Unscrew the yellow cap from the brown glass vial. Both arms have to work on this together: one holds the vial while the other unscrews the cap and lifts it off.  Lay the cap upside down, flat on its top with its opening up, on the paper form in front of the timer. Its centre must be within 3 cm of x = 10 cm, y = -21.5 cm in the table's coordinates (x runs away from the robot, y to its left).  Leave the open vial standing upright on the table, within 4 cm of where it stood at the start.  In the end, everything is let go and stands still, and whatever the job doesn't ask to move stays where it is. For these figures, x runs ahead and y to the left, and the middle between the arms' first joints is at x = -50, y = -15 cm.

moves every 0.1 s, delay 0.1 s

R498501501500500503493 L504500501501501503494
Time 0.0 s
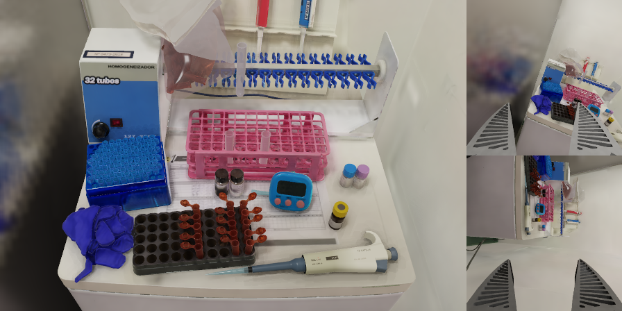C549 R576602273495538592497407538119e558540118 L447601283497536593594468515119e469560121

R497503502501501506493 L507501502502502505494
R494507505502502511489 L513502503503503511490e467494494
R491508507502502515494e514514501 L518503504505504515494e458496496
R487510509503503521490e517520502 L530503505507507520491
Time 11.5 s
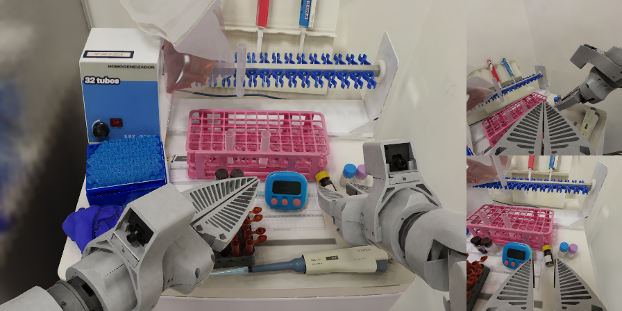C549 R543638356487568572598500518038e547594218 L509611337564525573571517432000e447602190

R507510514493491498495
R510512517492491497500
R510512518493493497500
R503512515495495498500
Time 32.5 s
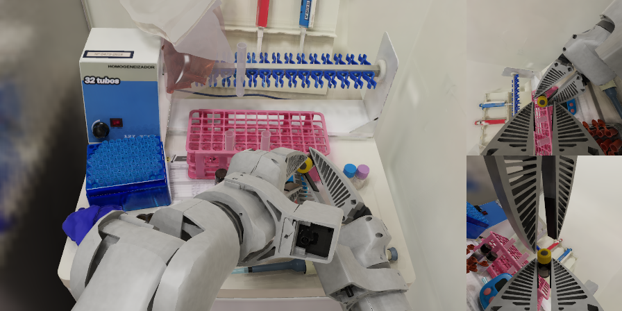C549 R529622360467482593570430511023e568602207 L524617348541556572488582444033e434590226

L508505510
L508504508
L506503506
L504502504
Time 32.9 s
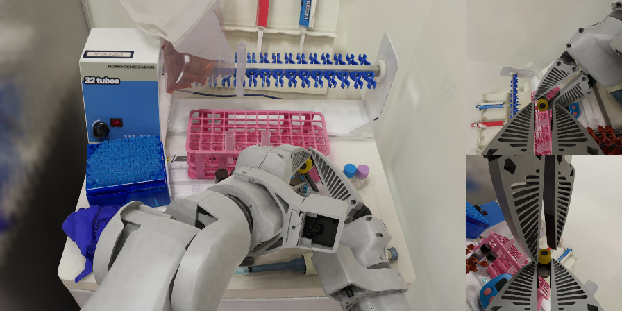C549 R529622360467482593570430511023e568602207 L526619351541556572488582444032e436590228

L503501502501501500495
L502500500501501500495
L501500499500500500494
L501500499500500500494
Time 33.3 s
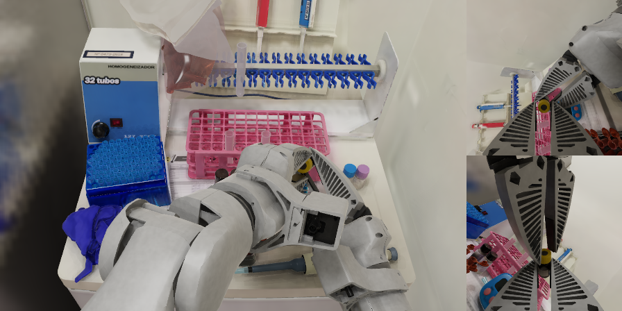C549 R529622360467482593570430511023e568602207 L527619352541555573488582445026e436590228

L501500499500500500494
L500501499500500500494
L500501499500500500494
L500500499500500500495
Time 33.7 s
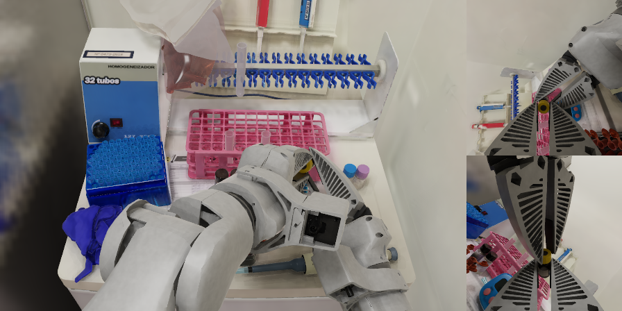C549 R529622360467482593570430511023e568602207 L527619352541555573488582445021e436590228

L500500499500500500495
L500500500498498497507
L500500500496496494500
L500500499492491488500
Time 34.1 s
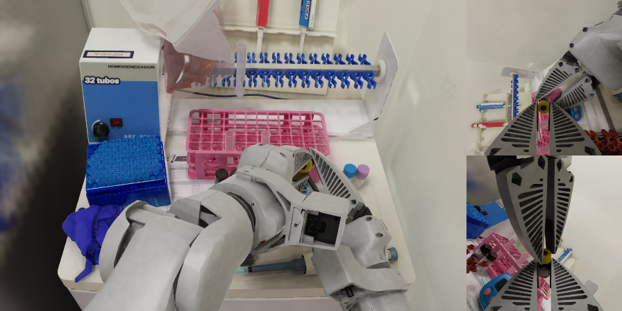C549 R529622360467482593570430511023e568602207 L527619352542555573493582443021e438591227

L500500499490487484500
L501501499488485481500
L501501499486484479500
L501501499486483478500
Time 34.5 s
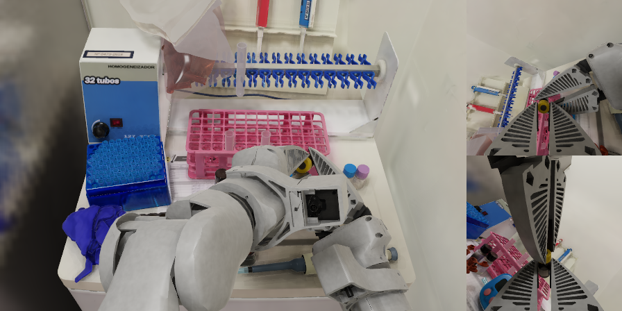C549 R529622360467482593570430511023e568602207 L527619352541555572524570433021e446595224

L501500499487483478500
L502500499487483478500
L502501498486484478500
L502500498486484479500
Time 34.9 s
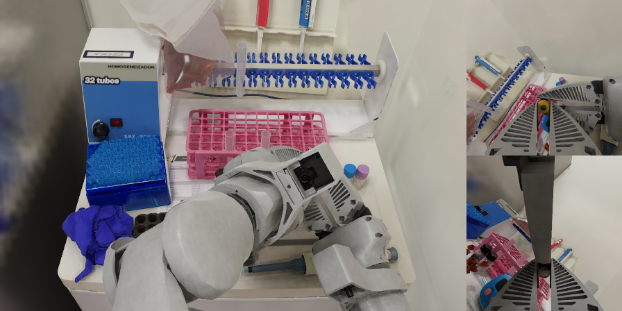C549 R529622360467482593570430511023e568602207 L527619352541555572562541433021e461598219

L502500498487484479500
L502500498488485480500
L502500498489486481500e517498497
L501499497489487482500e513498500
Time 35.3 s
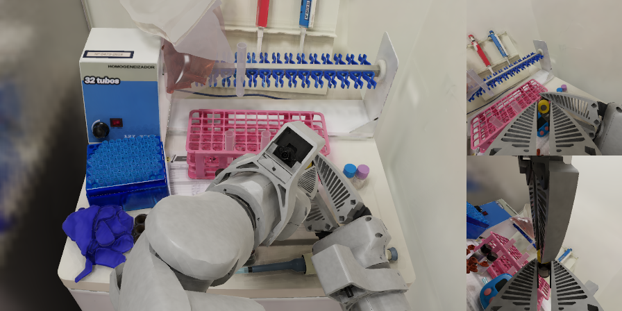C549 R529622360467482593570430511023e568602207 L527619352541555573582512444021e471597217

L499499497489488484500
L501499497490489485500
L501499498491489485500
L502499498493492489500e509498499
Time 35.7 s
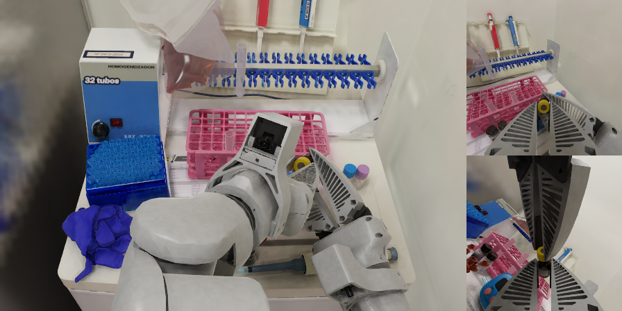C549 R529622360467482593570430511023e568602207 L527618351542555573589490456021e476596216

L502499498495494492500e500499502
L500500498497498497500
hold
hold
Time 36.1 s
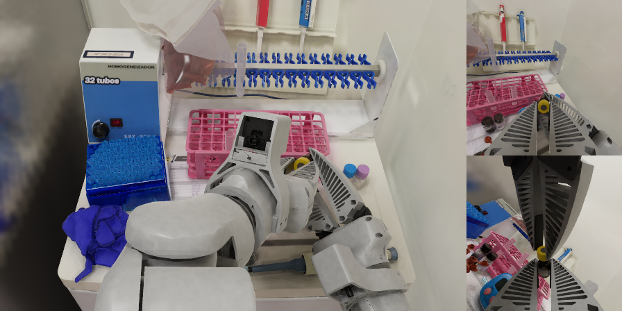C549 R529622360467482593570430511023e568602207 L527618351541555572591483461021e478596216

hold
L502500499
hold
hold
L501499498
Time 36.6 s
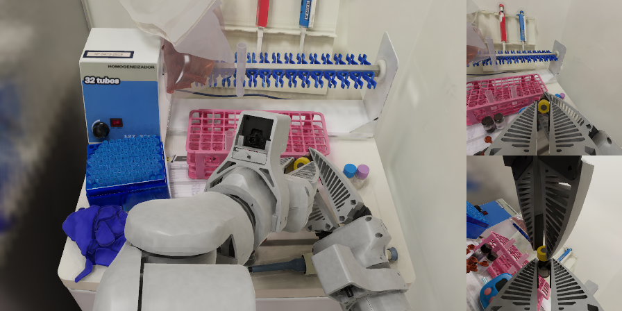C549 R529622360467482593570430511023e568602207 L527618351541555572591483461021e478596217

L500499498
L498497495
L496494492
L491493489504503499500e476509488
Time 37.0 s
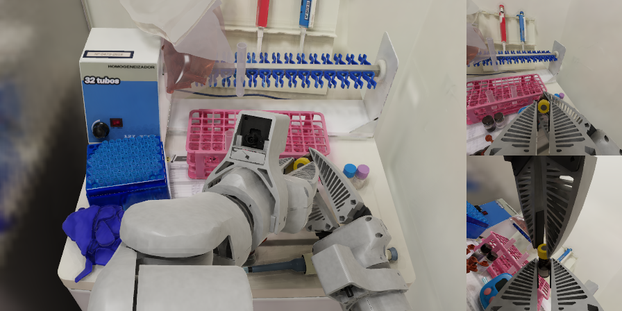C549 R529622360467482593570430511023e568602206 L527616349543555572590482460021e475597215

L483494489508505499500e465513479
R502503499495500503500 L472497490514509499500
R504506498492501505500 L473496489518513497500
R510511495486502510500 L472499488519512495500
